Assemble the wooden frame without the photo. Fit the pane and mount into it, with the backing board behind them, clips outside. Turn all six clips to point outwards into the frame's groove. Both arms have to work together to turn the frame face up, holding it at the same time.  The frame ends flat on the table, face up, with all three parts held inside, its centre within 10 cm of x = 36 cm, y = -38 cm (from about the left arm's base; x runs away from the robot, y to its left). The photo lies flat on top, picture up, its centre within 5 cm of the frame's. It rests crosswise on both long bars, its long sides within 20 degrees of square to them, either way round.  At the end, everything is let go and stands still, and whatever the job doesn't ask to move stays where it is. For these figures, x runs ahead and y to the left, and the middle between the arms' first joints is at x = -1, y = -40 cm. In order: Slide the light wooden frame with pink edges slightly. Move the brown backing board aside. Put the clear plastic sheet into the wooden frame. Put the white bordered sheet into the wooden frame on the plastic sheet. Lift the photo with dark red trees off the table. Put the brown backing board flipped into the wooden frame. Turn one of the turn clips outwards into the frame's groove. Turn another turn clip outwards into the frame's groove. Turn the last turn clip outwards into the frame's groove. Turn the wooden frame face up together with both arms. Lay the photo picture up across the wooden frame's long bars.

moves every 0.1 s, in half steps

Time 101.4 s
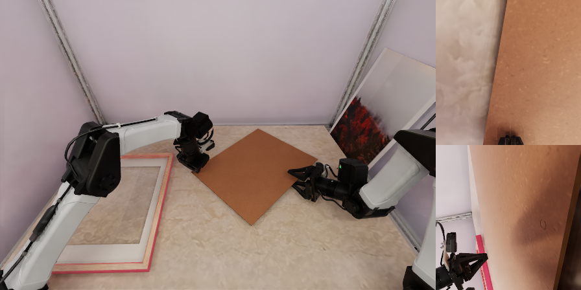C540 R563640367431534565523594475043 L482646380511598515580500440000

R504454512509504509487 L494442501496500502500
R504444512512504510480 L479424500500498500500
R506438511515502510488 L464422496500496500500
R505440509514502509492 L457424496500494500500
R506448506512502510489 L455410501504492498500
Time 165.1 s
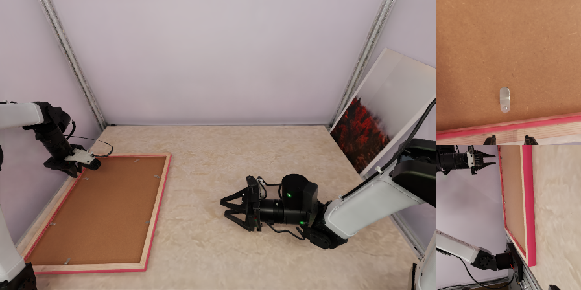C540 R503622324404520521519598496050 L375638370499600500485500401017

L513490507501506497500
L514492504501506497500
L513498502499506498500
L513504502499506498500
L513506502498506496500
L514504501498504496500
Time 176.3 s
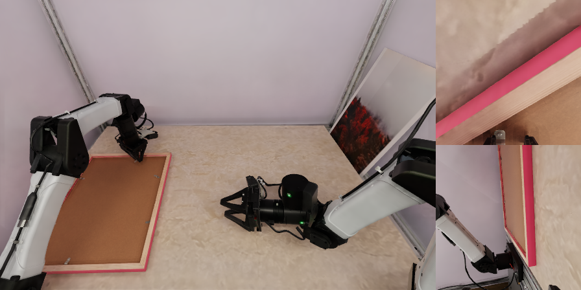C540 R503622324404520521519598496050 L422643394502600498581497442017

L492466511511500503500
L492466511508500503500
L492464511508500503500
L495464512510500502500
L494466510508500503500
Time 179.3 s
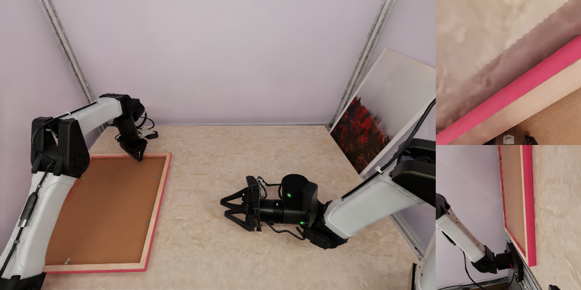C540 R503623324404520521519598496050 L421644395501600500579499439017

L501514502500500500495
L501514502499500498495
L500514500497500499494
L500510500
L498510501498500501495
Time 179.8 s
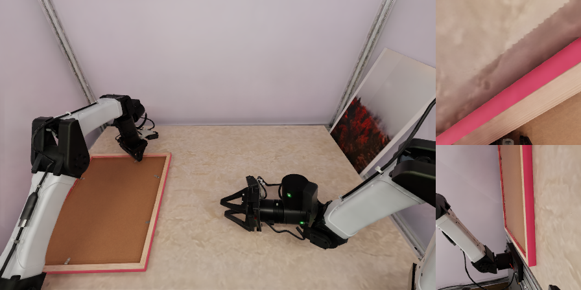C540 R503623324404520521519598496050 L421645395501600500579499439009

L498508501500500500495
L500508500498500501495
L502508499498500501495
L500508500498500501495
L502508499498500501495
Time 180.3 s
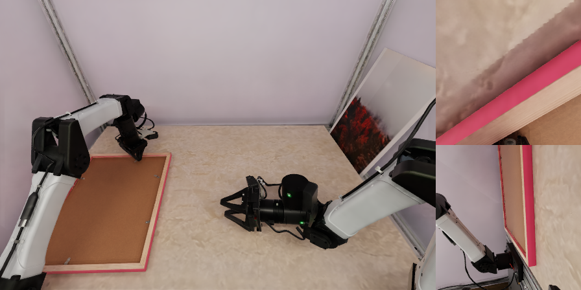C540 R503623324404520521519598496050 L421645395501600500579499439007

L502508499498544501507
L502508499499588503500
L501508497499628503500
L501508497500648504500
L501508497500658504500
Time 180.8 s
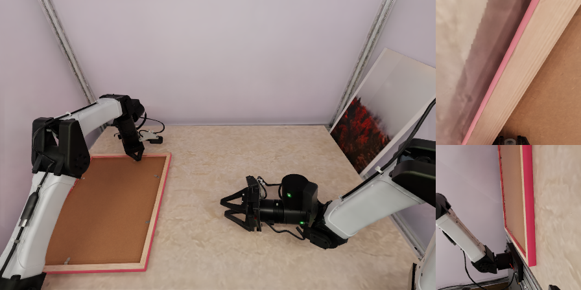C540 R503623324404520521519598496050 L421645395500600500537500407007

L501508497500662504500
L501508497500666504500
L503508496500666504500
L503508496499624503500
L502508495499580503500
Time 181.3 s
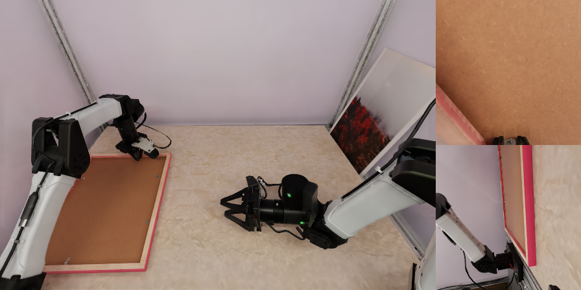C540 R503623324404520521519598496050 L420645395500600500453500412007

L500508496498542501500
L500508496498522501500
L500508496498512501500
L500508496498506501500
L502508495
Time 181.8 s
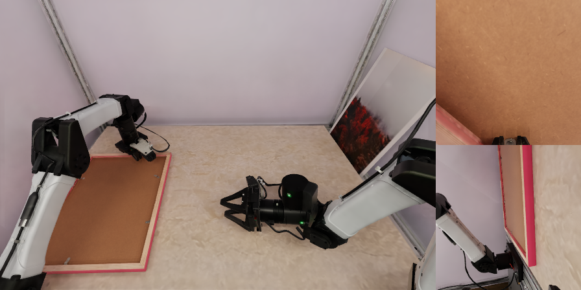C540 R503623324404520521519598496050 L420645395500600501443500418007

L502508495
L502508495
L502508495
L502508495
L502508495
L502508495
L502508495497500499514
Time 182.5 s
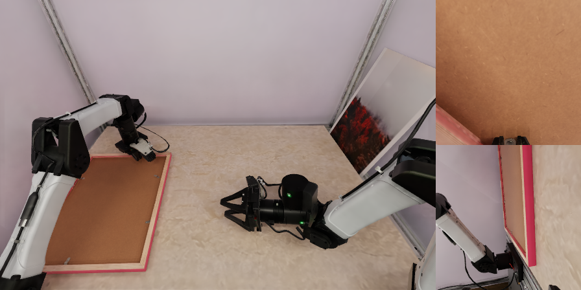C540 R503623324404520521519598496050 L420645395500600500442500419008

L502508495497500499510
L501508497498500501507
L501508502
L501508502
L501508502
L503490501
L503472501
L503456501
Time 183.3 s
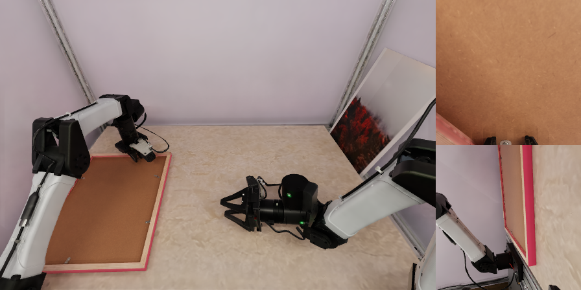C540 R503623324404520521519598496050 L420645395499600499442499419017

L502438499
L501422488
L500404478
L498406471504476498500
L498400470505454497500
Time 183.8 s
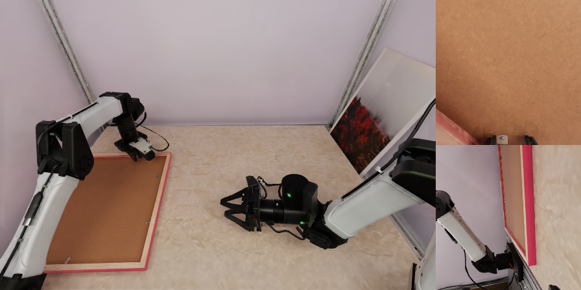C540 R503623324404520521519598496050 L420643394499600496444496417017

L499404480509410495500
L499412489511374494500
L501426497512348496500
L501436502511332494500
L501440506511326494500
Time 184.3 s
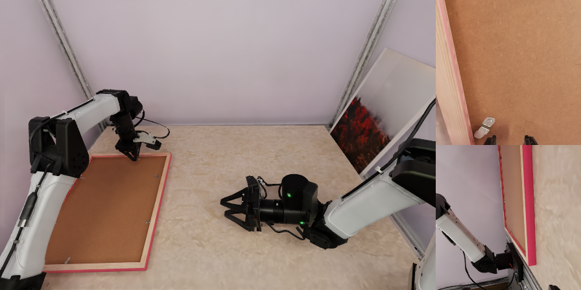C540 R503623324404520521519598496050 L420640392499600495509495401017

L502436508512322493500
L501436511513320495500
L501438511512318493500
L501440511511316494500
L502442512512314493500
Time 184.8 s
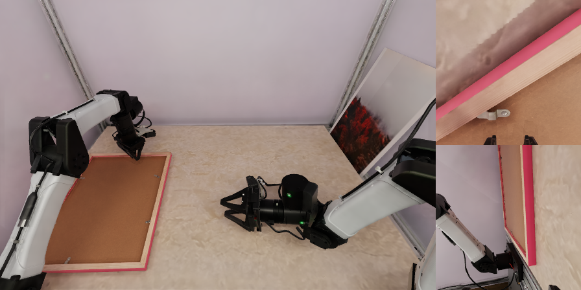C540 R503623324404520521519598496050 L420640393500600497587498450017

L502444512512312493500
L503448514511310492500
L503452514511310492500
L503454519511312492500
L503458519512336493500
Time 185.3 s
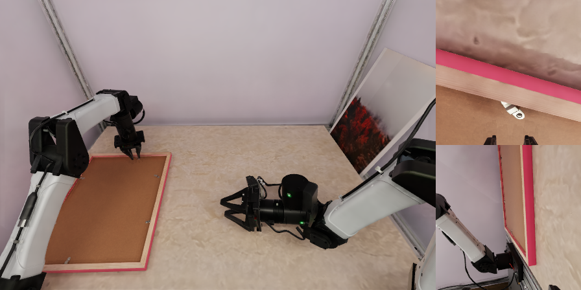C540 R503623324404520521519598496050 L420640394501600499591500542017

L502464517511362494500
L503474514509404495500
L502480512510442497500
L501484511508466498500
L500488509508480498500
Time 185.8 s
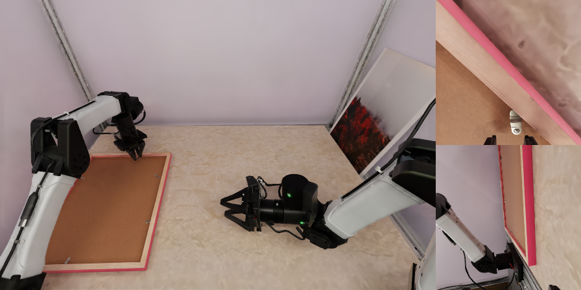C540 R503623324404520521519598496050 L420642395501600501563499578017

L501478506508486498500
L500474504506490499500
L500464504509490500500
L500462504509492500500
L500462504509492500500
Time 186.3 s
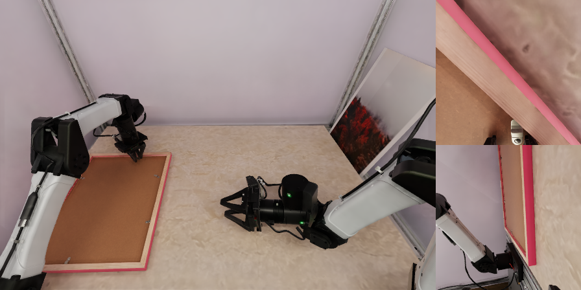C540 R503623324404520521519598496050 L420644395501600501561499579017

L500462504509492500500
L500462504507494501500
L500462504506496499500
L500464504506498499500
L500464504506500499500
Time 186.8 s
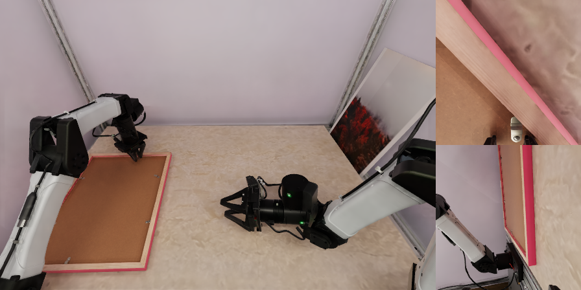C540 R503623324404520521519598496050 L420643396501600502559498581017

L500468504
L499480503
L500494500
L499506498
L498510496
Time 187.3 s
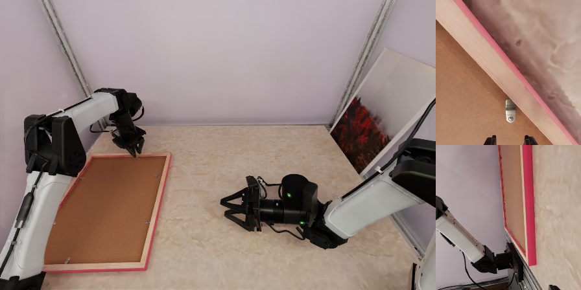C540 R503623324404520521519598496050 L420638396502600505558495581017

L500510500
L500510500
L500510500
L500508500
L500508500
L500508500
L500508500
L500512500494498501500
L500514500490496503500
L499522498490496503500
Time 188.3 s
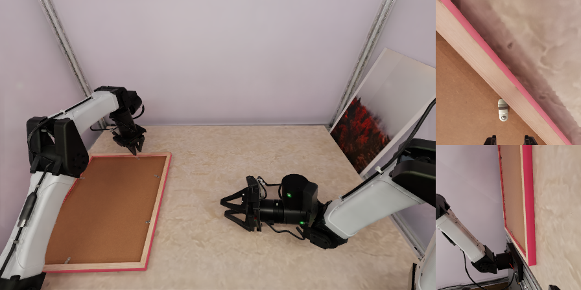C540 R503623324404520521519598496050 L421637399502600506558494581017

L498536488488496502500
L495544478486496503500
L498546483488496502500
L498550488490496503500
L497550495494496501500
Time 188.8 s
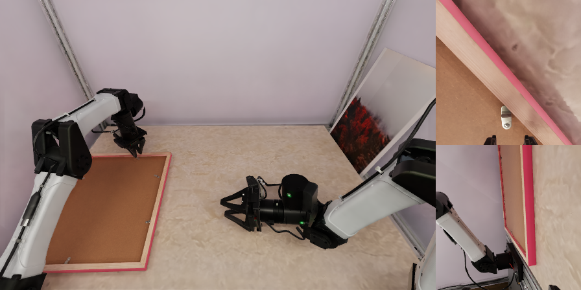C540 R503623324404520521519598496050 L421640397501600503558497581017

L497548495494496501500
L498538496
L499526498
L499526498
L499526498496498502495
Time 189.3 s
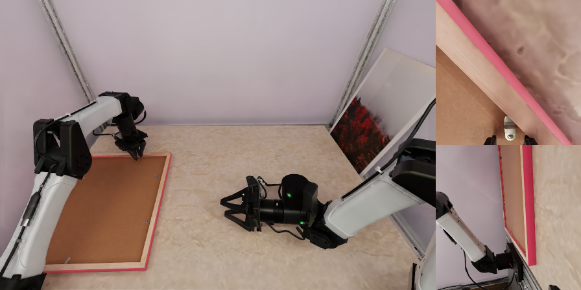C540 R503623324404520521519598496050 L420643397501600502558498581016

L499524498498498501495
L501522497498498501494
L501514497
L502508499500498500495
L501508497498500501495
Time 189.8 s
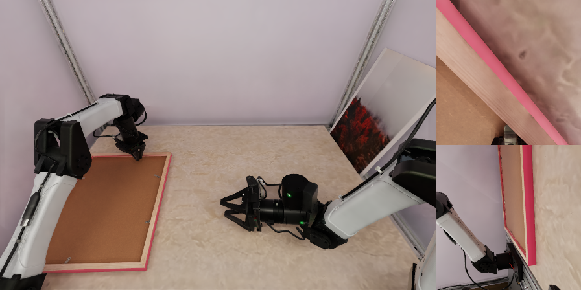C540 R503623324404520521519598496050 L420645397501600502557498582008

L502508495498500501495
L502508495498500501495
L502508495498500501495
L502508495496500502507
L502508495496538502500
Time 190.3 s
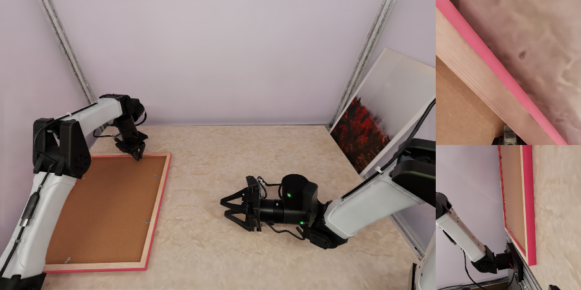C540 R503623324404520521519598496050 L420645397501600502557498582007

L502508495497574504500
L502508495497608504500
L502508495498630505500
L502508495497638506500
L502508495498642505500
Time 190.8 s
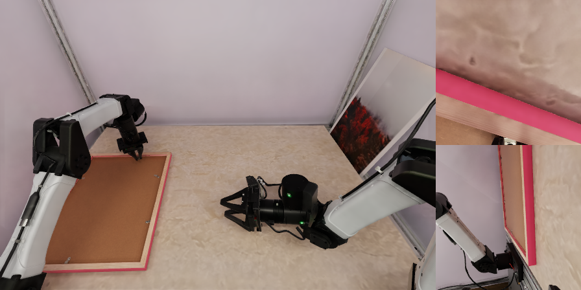C540 R503623324404520521519598496050 L421645397502600502592498539007

L499508494498608505500
L499508494497572504500
L499510494497542504500
L499508494496526502500
L499508494496516502514
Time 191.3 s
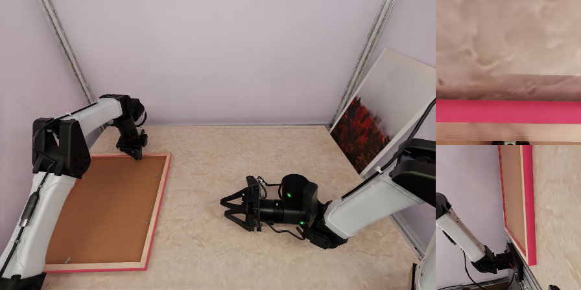C540 R503623324404520521519598496050 L421645397502600502600498505008

L499508494496512502510
L499508494496510502507
L498510492495508503500
L498508492495506503500
L498508492495504503500
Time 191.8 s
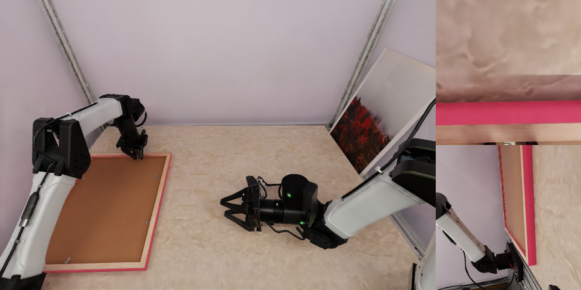C540 R503623324404520521519598496050 L421645397502600502600498501017

L498508492
L499492494
L499478494
L499462494
L499448494
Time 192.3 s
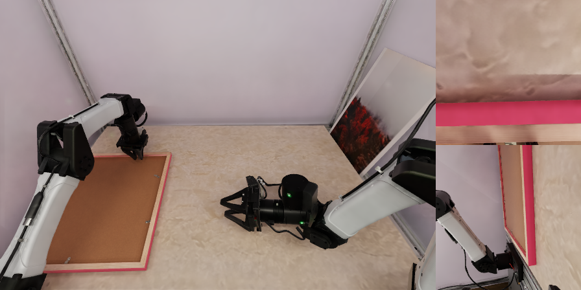C540 R503623324404520521519598496050 L421644397500600499600500500017

L500448496
L503450496
L504456495
L505460497504498495500
L506460503507498496500
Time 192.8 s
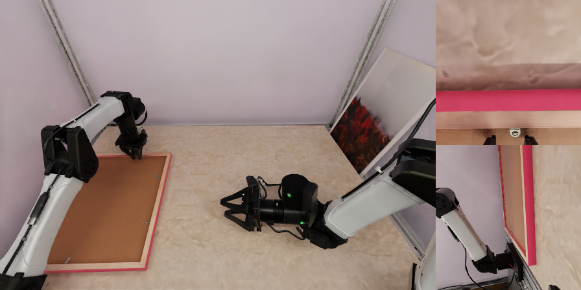C540 R503623324404520521519598496050 L420643395499600496600501500017

L506460506509498495500
L506462508509498495500
L506462508509498495500
L506462508509498495500
L506464508509498495500
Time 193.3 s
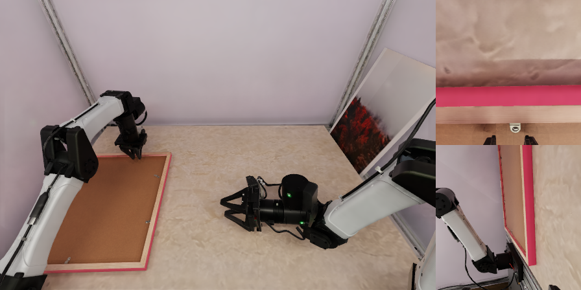C540 R503623324404520521519598496050 L420642395499600496600501500017

L505468509509498495500
L504480507505498497500
L502496504
L500512500
L499524494494498501500
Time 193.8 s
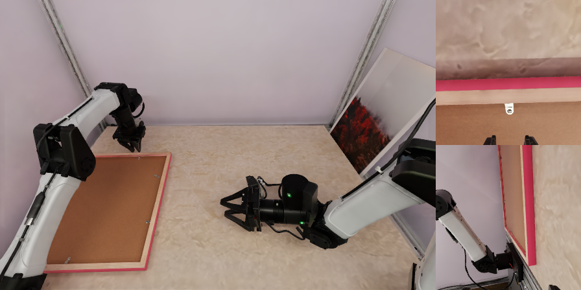C540 R503623324404520521519598496050 L421635397501600503600499500017

L498528492492500502500
L498528492492500502500
L497524495
L499524494
L498522496
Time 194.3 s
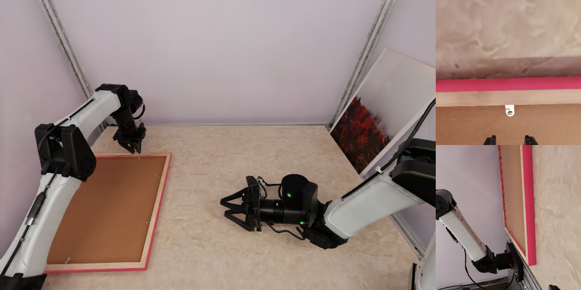C540 R503623324404520521519598496050 L421637397501600501600499500017

L498516496
L499508498
L501494502
L500488504
L500488504
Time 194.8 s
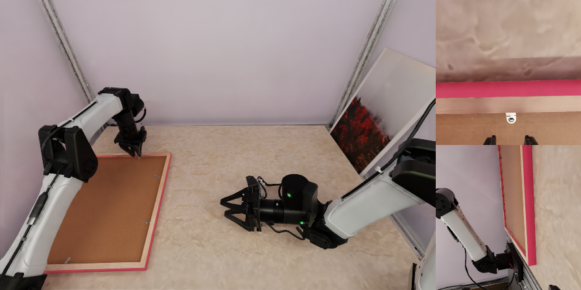C540 R503623324404520521519598496050 L421639396500600498600500500017

L500488504
L501494502
hold
hold
L501496502
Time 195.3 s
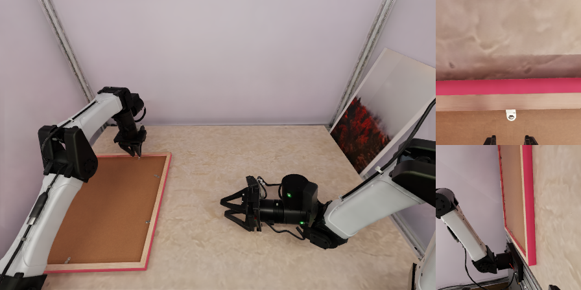C540 R503623324404520521519598496050 L421639396500600498600500500017

L500494504
L500494504
L499472494
L497452481
L514444463504478498500
L535434455508458498500
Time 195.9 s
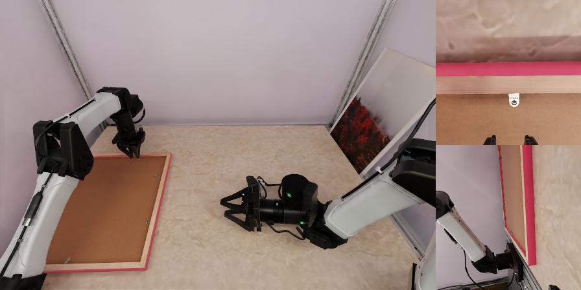C540 R503623324404520521519598496050 L420637391500600494600500504017

L573450441511418499500
L605472438513386500500
L624502430511366499500
L624516430510354497500
L593516453510372497500
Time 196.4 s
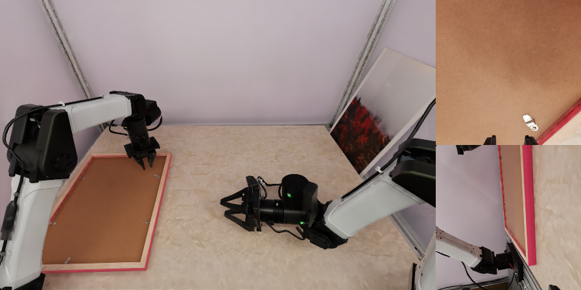C540 R503623324404520521519598496050 L439636374499600495581504559017

L567510473512392496500
L534506496512424496500
L514508504510452497500
L505508509506474499500
L504508507506486499500
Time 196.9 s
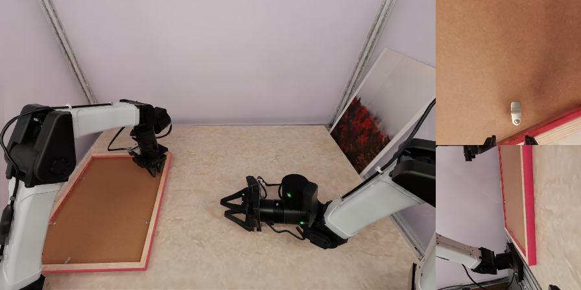C540 R503623324404520521519598496050 L445639372500600499554501584017

L503502505504492500500
hold
hold
L500496500
L500496500
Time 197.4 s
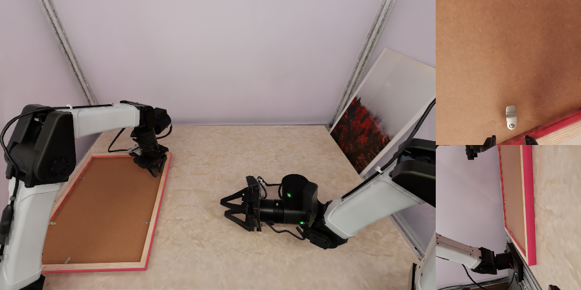C540 R503623324404520521519598496050 L446640372501600500552499585017

L499496498
L497496499
L497496499
L497496499
L497496499
L497496499
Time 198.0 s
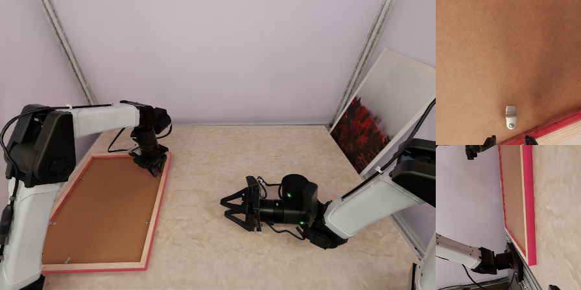C540 R503623324404520521519598496050 L446640372501600501551499586017

L496496500
hold
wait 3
L501504497498498501500
L501508497497496499500
L502514499
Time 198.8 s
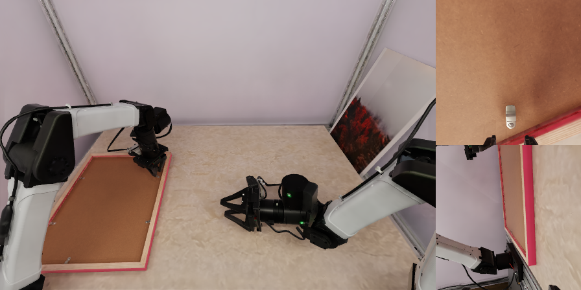C540 R503623324404520521519598496050 L445640373500600501551499586017

L502520499
L503528496
L504532498
L506536503
L508538507
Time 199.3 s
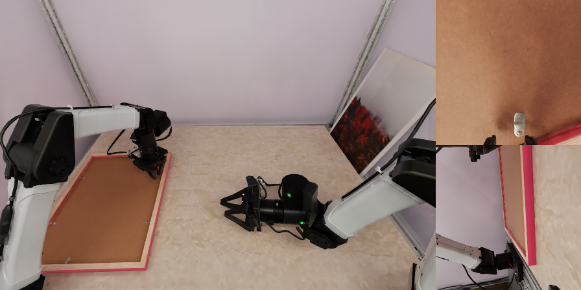C540 R503623324404520521519598496050 L445642371500600500550500587017

L507534510
L506530508
L506526506
L505526504
L504526503499500498495
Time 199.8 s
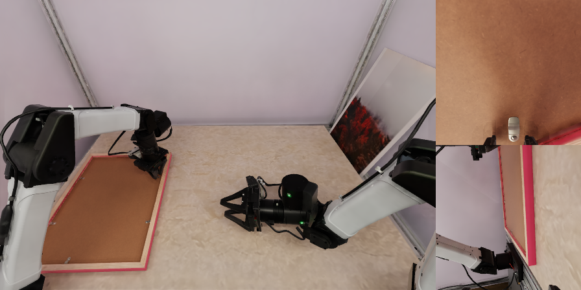C540 R503623324404520521519598496050 L445643372501600502550498587017

L503524501497500499495
L503524496496500500494
L504516498
L504510498497500499495
L503510496497500499495
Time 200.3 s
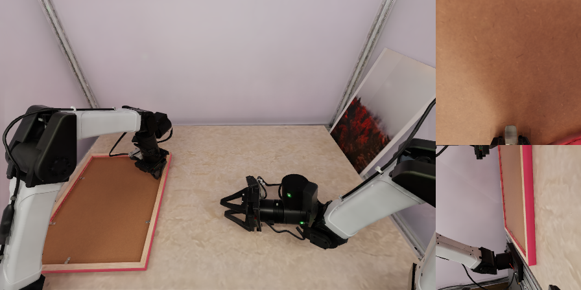C540 R503623324404520521519598496050 L445644373501600502550498587008

L501510497498500501495
L500510496496500502495
L502510495496500502495
L500510496498500501495
L500510496496542502507
L502510495497586504500
L502510495497626504500
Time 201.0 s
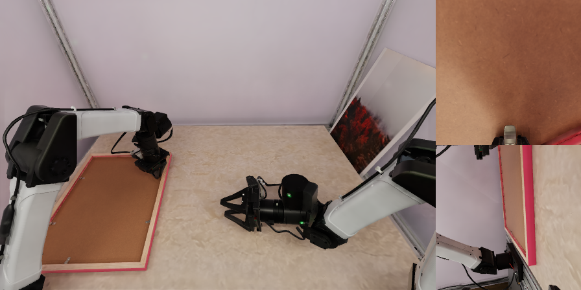C540 R503623324404520521519598496050 L446644373501600502563498578007

L500510496498648505500
L500510496498660505500
L499510494498664505500
L499510494499668507500
L498510492499668507500
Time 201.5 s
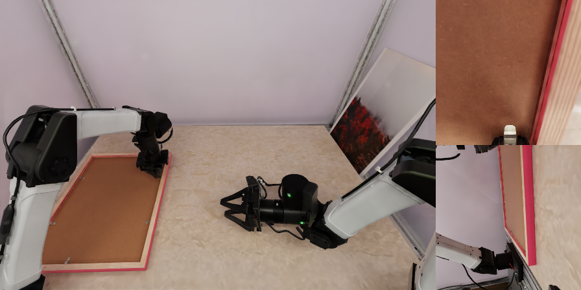C540 R503623324404520521519598496050 L446644373502600501600498502007

L498510492499670507500
L498510492499670507500
L498510492499670507500
L496510493499670507500
L496510493501674506500
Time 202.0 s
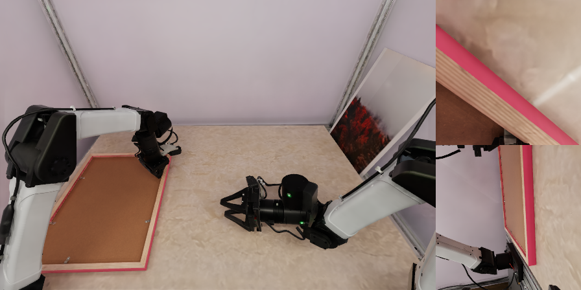C540 R503623324404520521519598496050 L447644372503600500566498425007

L496514493502680508500
L494514492502642508500
L494514492499600507500
L494512494499560507500
L493510495498534505500
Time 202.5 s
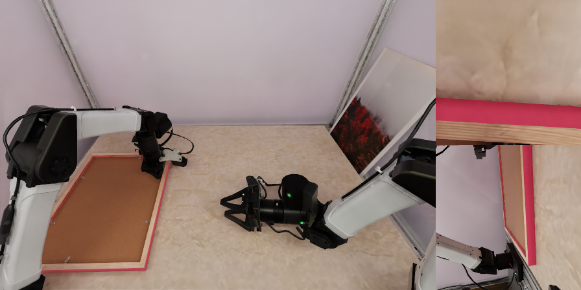C540 R503623324404520521519598496050 L447644372502600500509499400007

L493510495498520505500
L493510495498514505500
L493510495498510505500
L493510495498508505500
L493510495498508505500
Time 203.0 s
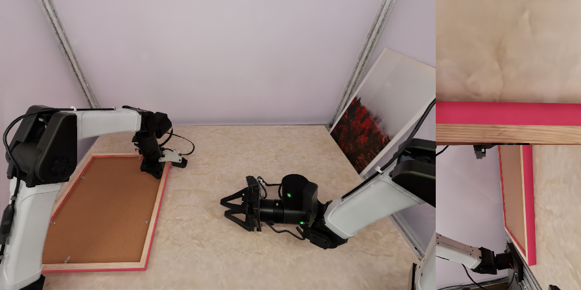C540 R503623324404520521519598496050 L447644372502600500504499400007

L493510495498508505500
L493510495498508505500
L493510495498508505500
L493510495498508505500
L493510495498506505514
L493510495498506505510
L492510493497506504507
L493510488496506505500
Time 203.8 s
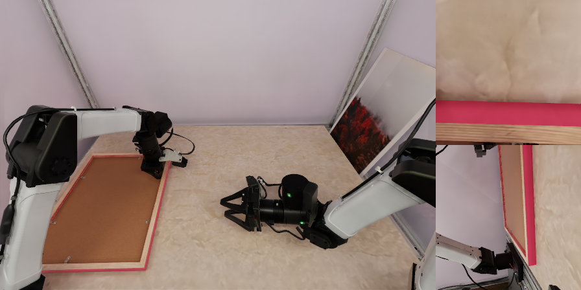C540 R503623324404520521519598496050 L447644373502600502504502400018

L493510486495506503500
L493510486495506503500
L494510485495506503500
L494494485495506503500
L494476485495504503500
L494460485495504503500
L495442487495504503500
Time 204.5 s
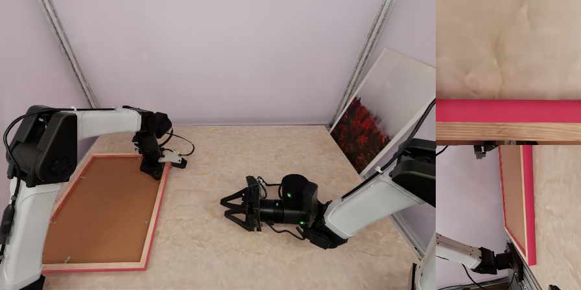C540 R503623324404520521519598496050 L446644371500600498503498400017

L494424485
L494408485504504498500
L496414480504484498500
L500410479506464499500
L510416485507424501509
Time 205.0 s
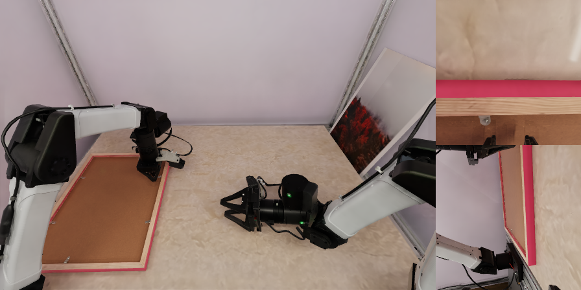C540 R503623324404520521519598496050 L445641366497600492511492401019

L519428490506392503509
L524440494506366506513
L524452494504354507508
L522466491499346507512
L520480487496344509507
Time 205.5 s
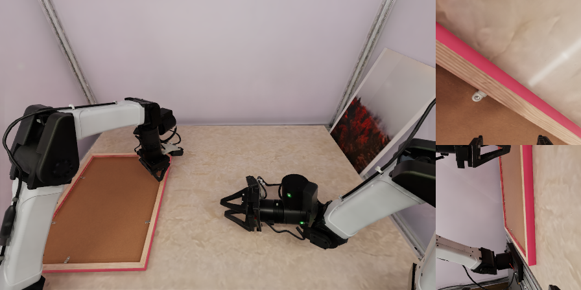C540 R503623324404520521519598496050 L448637364496599489575495434037

L521486489495352507510
L525484491498362505507
L520486496501396502505
L517490502504426500500
L514500504505456497500
